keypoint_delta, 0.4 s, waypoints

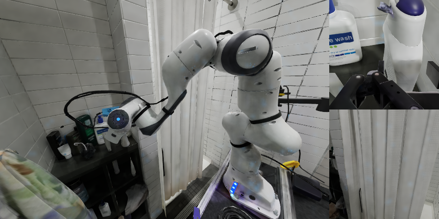R -275 319 589, -33 52 79, 92 -1 40, 66. Camera 575, -1 33 94, 100 4 0

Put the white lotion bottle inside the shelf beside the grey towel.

R486503505534495517460497486
